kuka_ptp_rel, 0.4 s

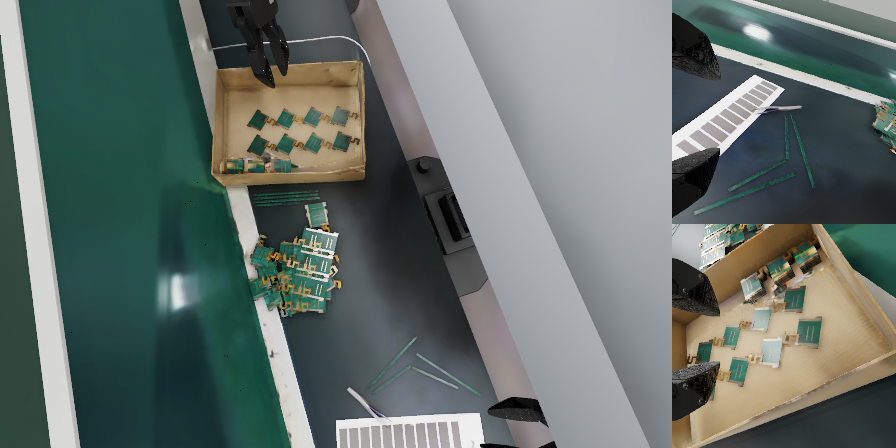R joints -29 -77 42 -85 -177 52 -63, 343 -353 146, -5 46 -89, -64 -69 -32, 46. L joints 29 127 -69 -138 18 -5 66, 178 427 153, 73 -8 -68, -67 -30 -68, 68. Camera 356 117 766, -6 -19 -98, -95 30 0

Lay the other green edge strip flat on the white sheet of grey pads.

END
